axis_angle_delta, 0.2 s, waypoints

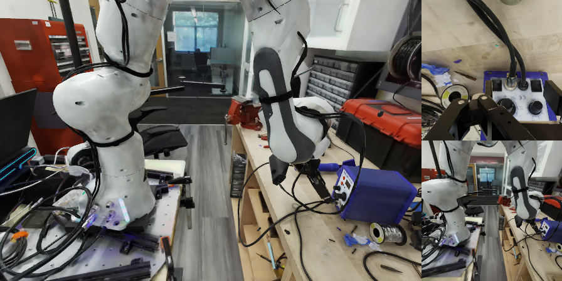R 596 5 58, 60 -16 -78, 22 97 -3, 62. Camera 209 -477 480, 4 89 -45, 100 -4 3

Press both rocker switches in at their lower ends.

position: 1.5 0.3 -1.5; rotation: 0.99 0.16 0.01 1.5
